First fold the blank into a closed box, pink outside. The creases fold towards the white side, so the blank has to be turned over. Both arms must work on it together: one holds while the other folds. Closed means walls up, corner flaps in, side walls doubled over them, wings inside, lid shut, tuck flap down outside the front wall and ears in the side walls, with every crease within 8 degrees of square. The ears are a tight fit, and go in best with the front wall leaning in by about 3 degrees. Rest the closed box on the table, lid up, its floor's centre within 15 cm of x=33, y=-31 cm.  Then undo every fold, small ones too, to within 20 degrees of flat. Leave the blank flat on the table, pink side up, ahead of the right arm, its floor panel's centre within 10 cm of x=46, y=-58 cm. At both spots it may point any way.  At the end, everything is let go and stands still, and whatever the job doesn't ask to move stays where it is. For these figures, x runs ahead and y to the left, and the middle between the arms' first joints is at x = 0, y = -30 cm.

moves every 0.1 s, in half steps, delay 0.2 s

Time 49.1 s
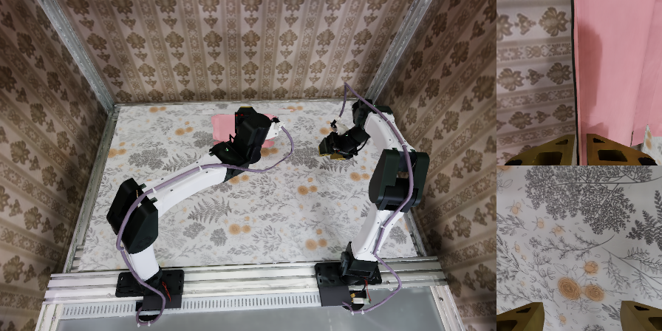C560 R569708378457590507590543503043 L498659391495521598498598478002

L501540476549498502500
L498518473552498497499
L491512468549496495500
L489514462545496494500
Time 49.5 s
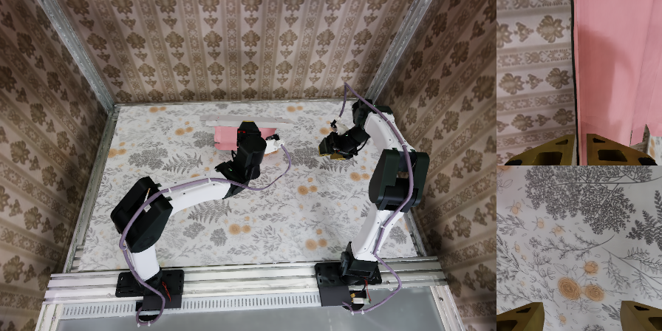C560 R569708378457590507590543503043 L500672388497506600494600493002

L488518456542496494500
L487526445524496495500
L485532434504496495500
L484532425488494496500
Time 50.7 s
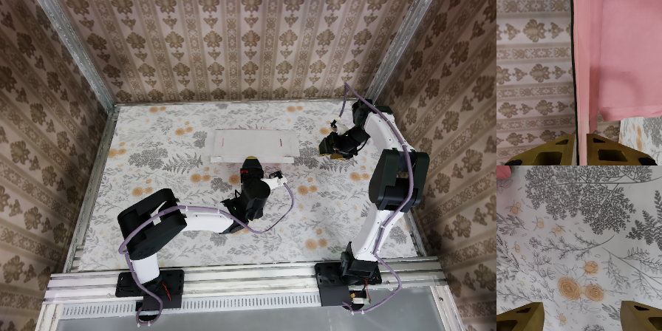C560 R569708378457590507590543503043 L503691365499516599499599484002

L473560447450492503500
L471560448448494503500
L469564444446496505500
L469566441445496503500
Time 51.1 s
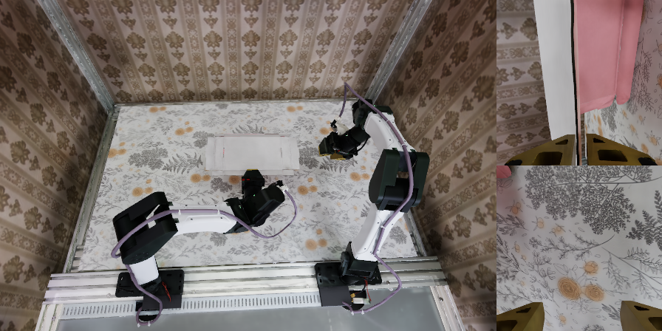C560 R569708378457590507590543503043 L503698359497534594500594466002

L472566441445498503500
L474566445444498505500
L477568448442498507499
L477572450441498505500
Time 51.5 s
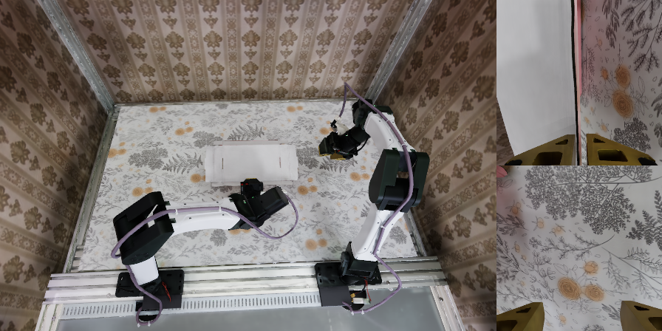C560 R569708378457590507590543503043 L503707352498559581502581441002

L475578453438498509500
L472580454437498510500
L471578455437498510500
L471568458441500508500
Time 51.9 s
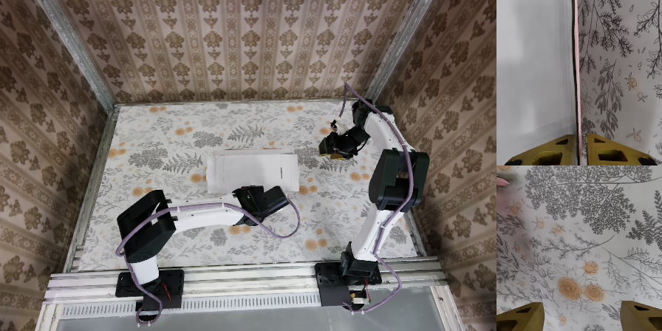C560 R569708378457590507590543503043 L504716346500578562503562422002

L470560460446500509499
L473552462448500509499
L475548463448500509500
L475548463451502508500
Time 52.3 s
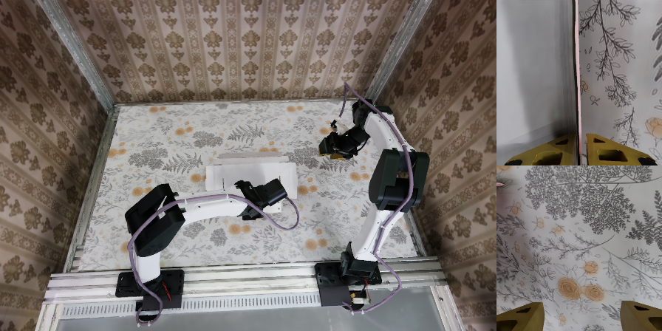C560 R569708378457590507590543503043 L503723343500590544504544410002

L471546463453502509500
L471542463457504510500
L471536465456506509500
L471532468453506509500
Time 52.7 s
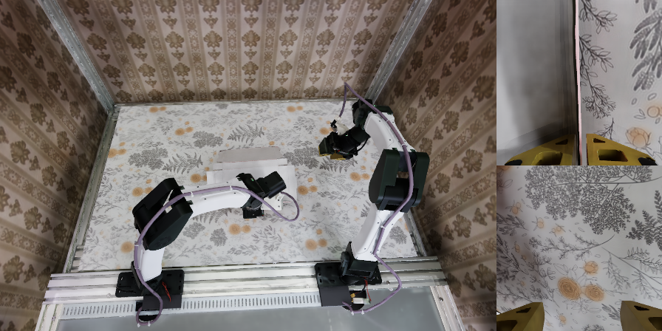C560 R569708378457590507590543503043 L504728341501597526506526404002

L472526471460508510500
L470526470457508510500
L469526464453510509500
L470524467458508509500
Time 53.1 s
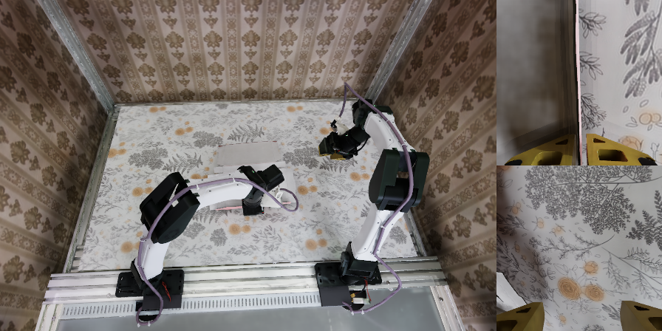C560 R569708378457590507590543503043 L504731341502599512507512401002

L467518467467508510500
L465512463476508512500
L468508466482508511500
L470508470484506511500
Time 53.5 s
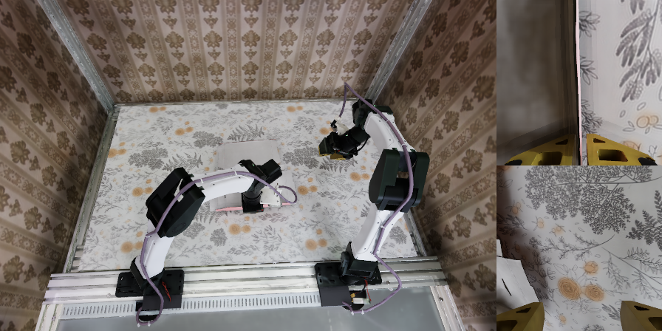C560 R569708378457590507590543503043 L504733341503600501506501400002

L471508473484506511500
L474508475487506510500
L476508482488504509500
L481506488492502507500
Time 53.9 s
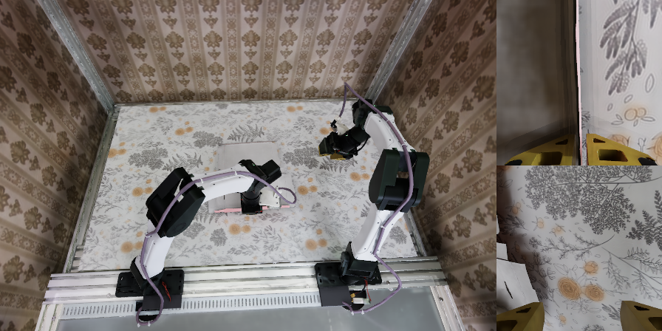C560 R569708378457590507590543503043 L503733339501600497503497400002

L488506493
L492504497
L497502498
hold
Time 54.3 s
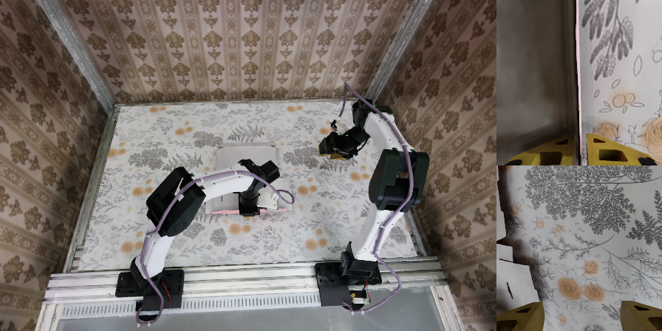C560 R569708378457590507590543503043 L501734337499600493502493400002

hold
hold
hold
L498502499500498500522
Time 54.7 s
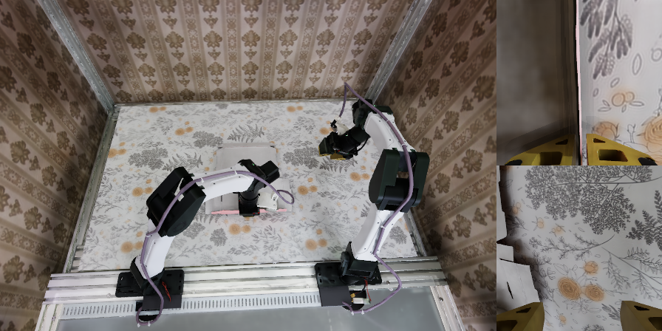C560 R569708378457590507590543503043 L501734337498600493502493400002

L498502499500498500522
L498502499502498501515
hold
hold
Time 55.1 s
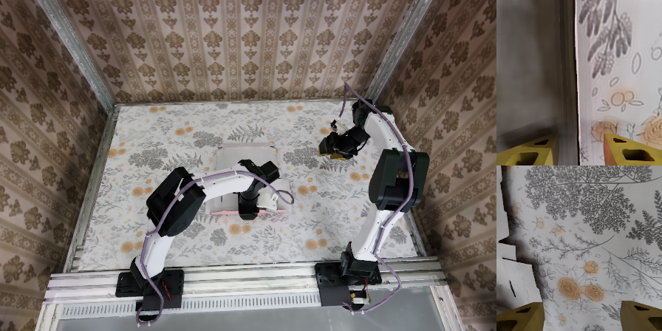C560 R569708378457590507590543503043 L500734337498600493502493400022

hold
hold
L502500504
L502498504
L502498504
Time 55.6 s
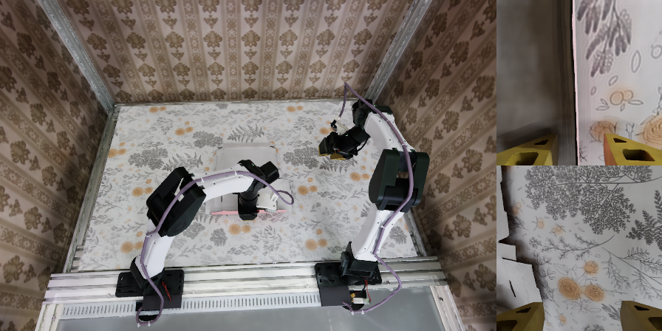C560 R569708378457590507590543503043 L500734337498600493503493400022

L502468504
L504438505
L502414507
L501418526507486490500
L491434541512472484500
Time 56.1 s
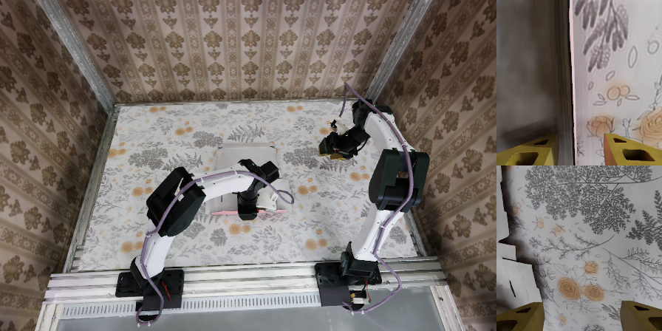C560 R569708378457590507590543503043 L500733337497600492504492400022

L483448550514460481500
L481456558517454478500
L491462561521452473500
L501464566523452470500
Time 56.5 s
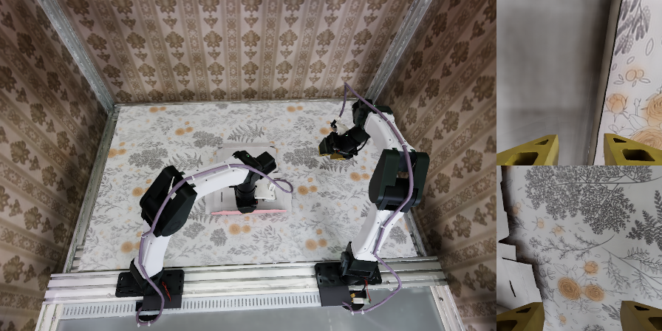C560 R569708378457590507590543503043 L497727342501600495519495402022

L505462569524450468495
L508458576527450468495
R473506512502500497500 L509456572526454469495
R446512525503498492500 L511456568525460471500
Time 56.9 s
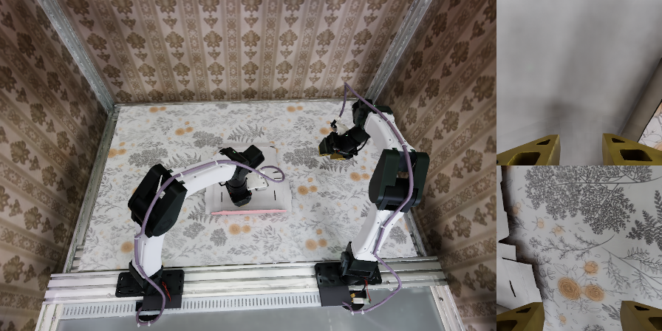C560 R569708378457590507590543503043 L493727348508600502540499408019

R427516537506498489500 L510456563525464474500
R418522548508500486500 L509456562525464474500
R425524556508504486500 L507456560525464474500
R431524558511506486500 L506452562525464474500
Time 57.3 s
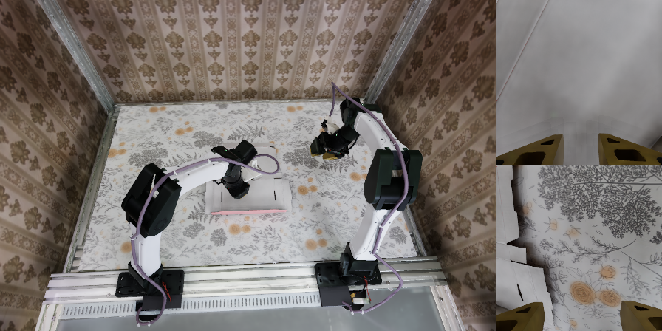C560 R559709380460592505592539505043 L492727355515598511559500419016

R433522559511506486500 L505450566527464475494
R431522558511506486500 L504450568528464476494
R428522559511506486500 L504450568528464476500
R428524559511504486500 L503456582532470474500
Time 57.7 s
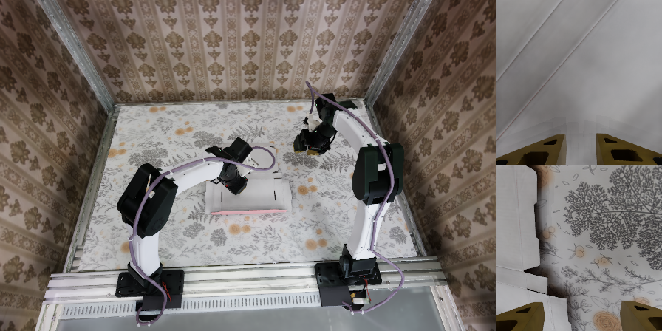C560 R547712386467594506594533506043 L491726361519597518572499431010

R428524556511504486500 L504462598537476475500
R429524554511506486500 L504466608539482475500
R429524551509506484496 L506472615541484476500
R428526549508506483500 L508482616540486477500
